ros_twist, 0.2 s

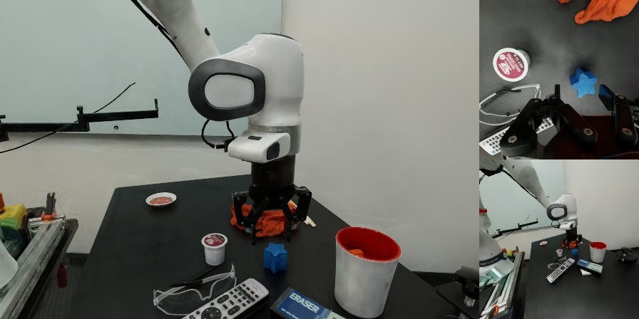R 514 -95 64, 0 0 -100, 98 -18 0, 62. Camera 322 -488 346, 31 91 -28, 95 -32 0

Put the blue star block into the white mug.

twist: {linear: {x: 0.001, y: 0.001, z: 0.002}, angular: {x: 0.00, y: -0.02, z: 0.00}}
gripper: {position: 0.062}
